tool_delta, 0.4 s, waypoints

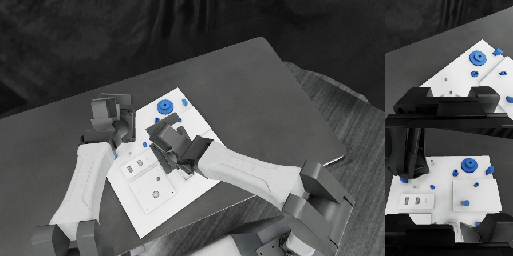R -49 714 223, -32 85 43, 82 2 57, 62. L -214 720 313, 3 79 62, 100 0 -5, 31. Camera 762, 0 91 42, 100 0 0

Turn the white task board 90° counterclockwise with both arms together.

R483504515498496499499 L496503522500499500501
